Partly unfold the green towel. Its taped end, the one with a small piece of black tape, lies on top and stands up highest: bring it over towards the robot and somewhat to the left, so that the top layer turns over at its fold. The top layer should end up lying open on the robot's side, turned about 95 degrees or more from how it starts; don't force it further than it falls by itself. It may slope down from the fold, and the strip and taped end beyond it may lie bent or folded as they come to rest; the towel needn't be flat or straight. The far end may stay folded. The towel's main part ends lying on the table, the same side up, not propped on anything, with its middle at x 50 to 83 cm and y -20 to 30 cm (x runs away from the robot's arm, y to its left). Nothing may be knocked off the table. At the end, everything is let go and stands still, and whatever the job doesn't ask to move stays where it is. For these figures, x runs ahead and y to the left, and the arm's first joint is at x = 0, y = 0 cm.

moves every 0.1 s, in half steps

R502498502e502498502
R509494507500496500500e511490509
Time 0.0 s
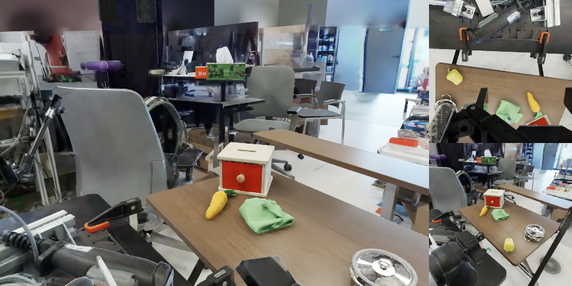C516 R474492346497599510430491571089e381412267

R521490516498492500500e526478520
R536482527496488500500e545464536
R556476541494482502500e567448557
R571474558492476503500e591436575
R586476573492472505500e612430593
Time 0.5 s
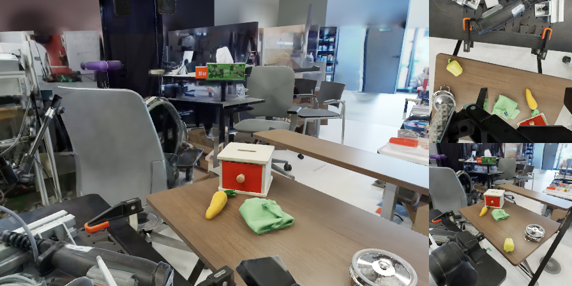C516 R480489350498600508425493565089e387407273

R600484588491468507500e634430611
R611496603491464509500e651436626
R618510618491462511500e666446640
R626528632491458513500e679464651
R628548642493456515500e688484661
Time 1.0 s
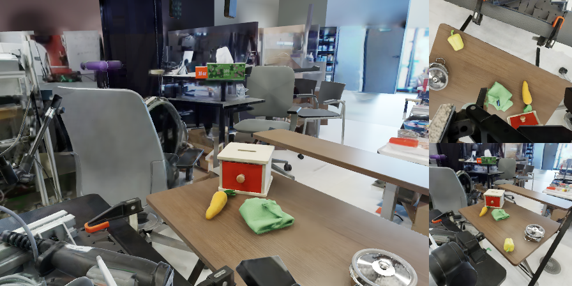C516 R498489366494600502412494548089e410398292

R629570650493454515500e693508666
R628592656495454516500e693534668
R622612656497454516500e689560667
R615630655500454518500e682584661
R607646649502454518500e672606654
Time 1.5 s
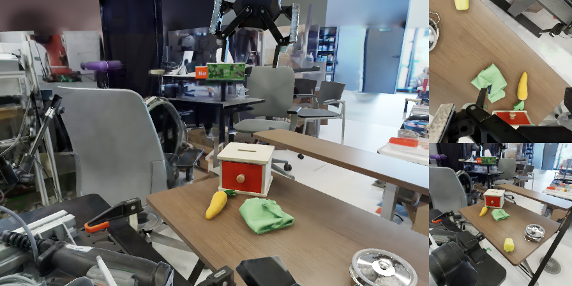C516 R518508390486599495403488521089e440404318

R594660643504456520500e659626645
R582670634506456518500e644642632
R569676623507460517500e627652620
R556676612507462517500e609660605
R542670599509466515500e592660591
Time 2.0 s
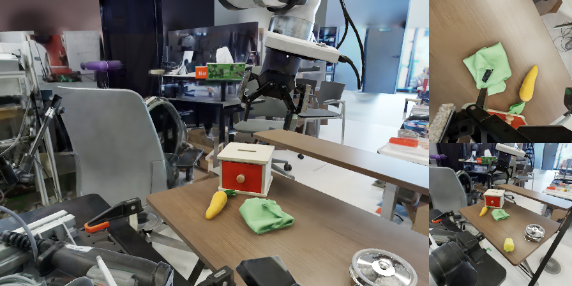C516 R528540408477597492403477496089e462425339

R534662587509468515500e577656576
R524646574509472513500e560648563
R519628563509476511500e546634550
R514604551509480509500e533616539
R512578543509486507500e524592528
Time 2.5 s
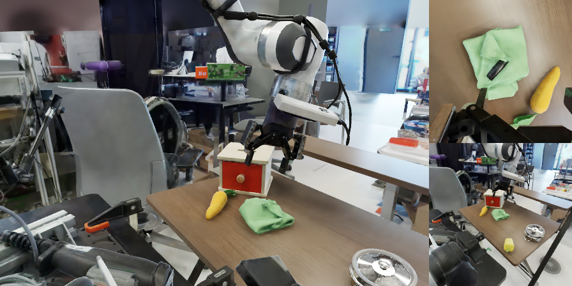C516 R530568417472595490407470480089e472447349

R509548535506490505500e516566519
R509520529506494503500e509542511
R508502523504496504500
R507492517
R505490514
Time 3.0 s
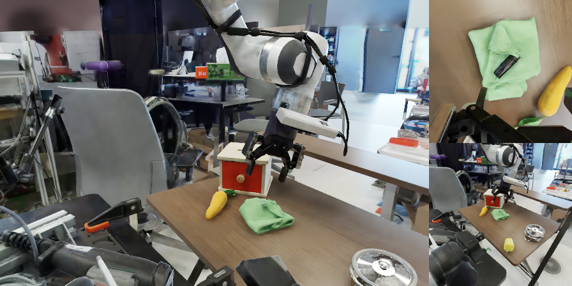C516 R531573420471595491408470476089e474454351

R501492510
R499494508
R499496508
R499498506
hold
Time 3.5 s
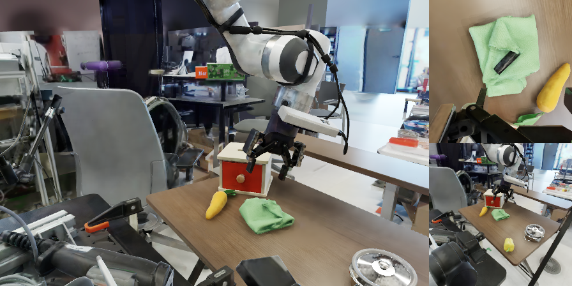C516 R531572421470595491408469475089e474455351

hold
hold
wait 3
R502526506
R503556516500498500500
R504566520
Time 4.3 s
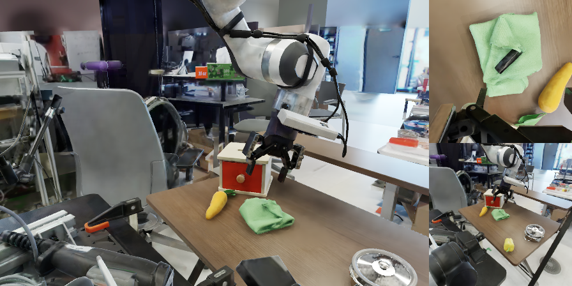C516 R531575422469595491409468475089e474458352

R506582520
R510588519
R511576515
R513564511
R511546507
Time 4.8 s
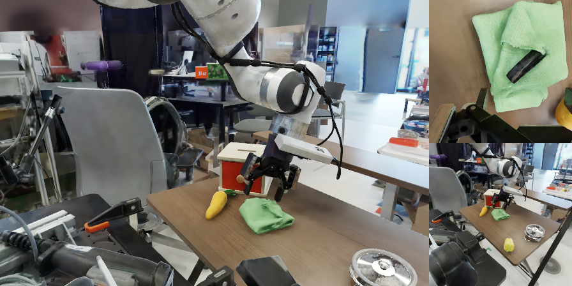C516 R530589423468594490409467475089e475470354

R511530507
R508518505
R504512504502498496500
R502508502502498496500
R500506500501498494500
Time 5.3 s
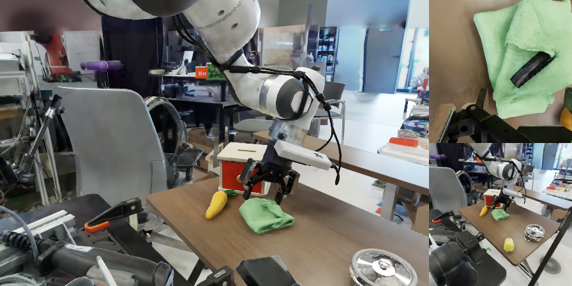C516 R530591423468594490409467474089e475473354

R498506498501500494500
R494506495
R489504491502498496500
R489498487
R487492485502496496500
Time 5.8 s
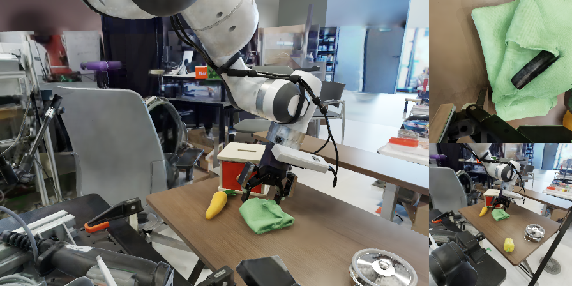C516 R529594424469595491409468473089e475473354

R487486485500494498500
R485482483500494498500
R483478483500492498500
R483474483500492496500
R483470483500492496500
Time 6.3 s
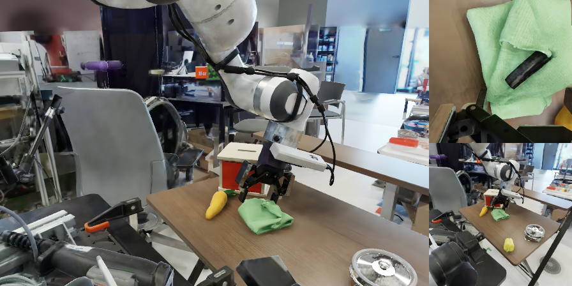C516 R526592423469594490410467470089e475469354

R482466481500490496500
R482464479500490496500
R482460477500488496500
R480456476499488494500
R476452474499490494500
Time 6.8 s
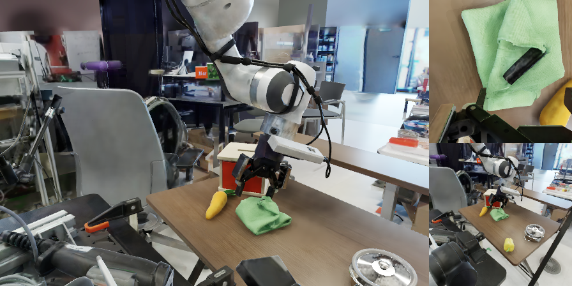C516 R524587422469594490412467466089e474463354

R474450472498494494500
R467448469498494494500
R463446465498496494500
R454448460498496494500
R450450456498496494500
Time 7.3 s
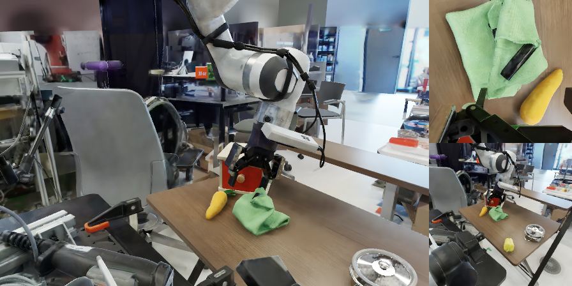C516 R519580420468594489413467464089e472453352

R439456449498498494500
R433460443497498492500
R424466436497498492500
R418470429498500494500
R418470427499500494500
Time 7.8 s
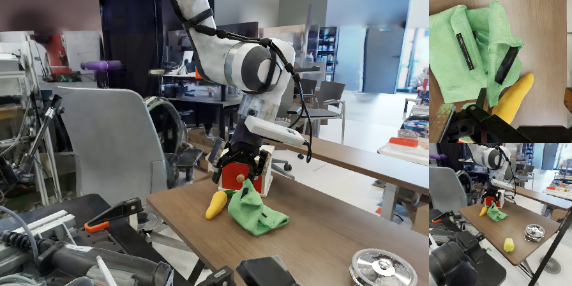C516 R509576414469594488413467463089e467440349

R420468429499502494500
R432448437499502494500
R443432447499502494500
R463400463501504494500
R476378474501504494500
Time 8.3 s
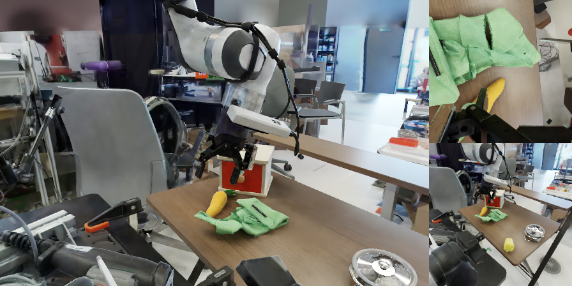C516 R501567407470595487413467462089e462429344

R482400479500504496500
R482432477
R480466478
R480490478
R480498480
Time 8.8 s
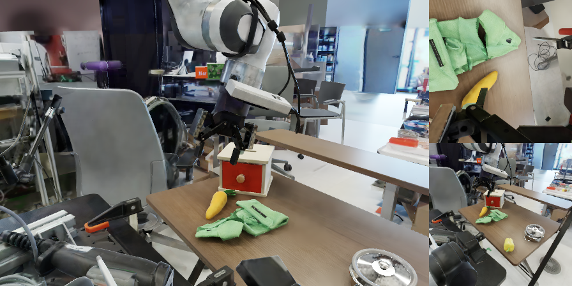C516 R500557407471595488413468462089e458423340

R485498483
R489494487
R493490493
R500490498
R502494500
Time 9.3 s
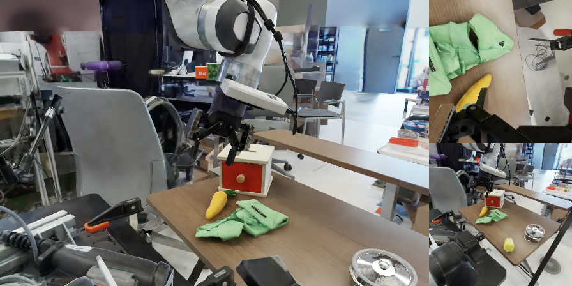C516 R498556405470595487413468464089e457421339

hold
R504504502
R502506502
R502506502
R502506502
R504504502
R504504502
R504504502
R504504502
R504504502
R504504502
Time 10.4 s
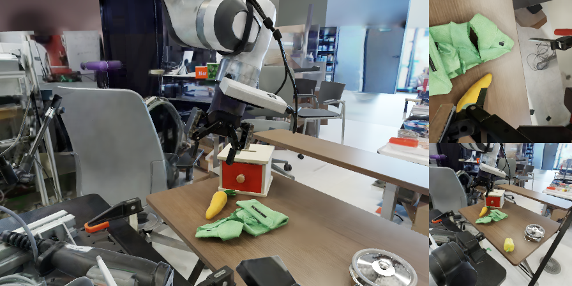C516 R498556404471595488412468464089e457420339

R504504502
R504502502
R504500502
R504500502
hold
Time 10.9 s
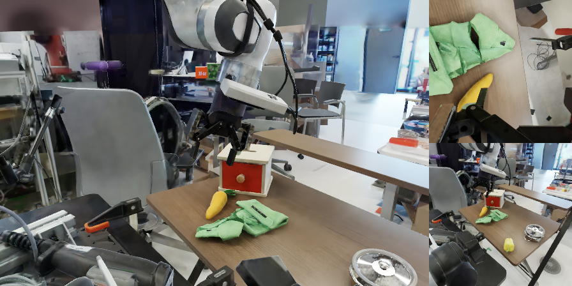C516 R498557405471595488412469464089e457421339

hold
hold
hold
hold
hold
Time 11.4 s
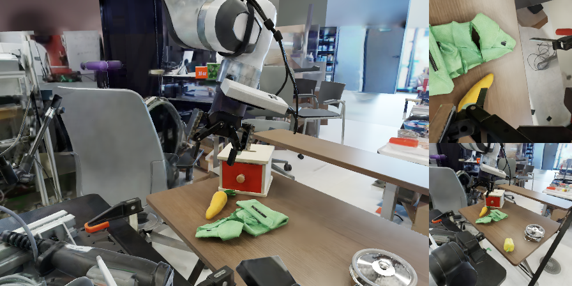C516 R498557405471595488412469464089e457421339

done
